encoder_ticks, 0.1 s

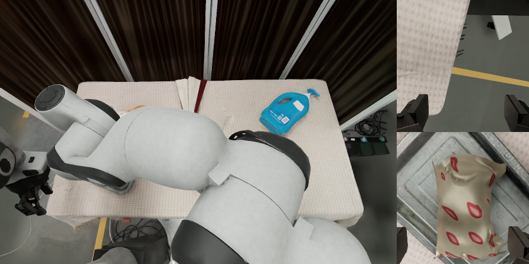R joints 37 37 21 -94 -17 129 81, 401 309 131, 2 0 -100, -88 -47 -2, 85. L joints 20 -10 20 -156 20 123 54, 204 477 135, -42 -5 -91, -87 -27 41, 66. Camera 161 -16 842, 39 1 -92, 4 -100 0
2473,2466,2284,975,1856,3510,2972,85,2281,1940,2275,279,2272,3453,2663,66

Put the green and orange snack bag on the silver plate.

2461,2451,2295,960,1872,3504,2952,85,2281,1940,2275,279,2272,3453,2663,66
